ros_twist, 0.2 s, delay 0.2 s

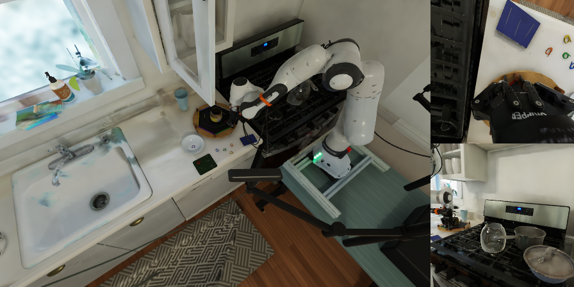R 352 -451 40, 1 1 -100, 96 27 1, 35. Camera 867 132 1056, -28 -44 -85, -84 54 0

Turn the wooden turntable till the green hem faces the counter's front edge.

twist: {linear: {x: -0.002, y: -0.001, z: 0.003}, angular: {x: 0.00, y: 0.00, z: 0.00}}
gripper: {position: 0.035}
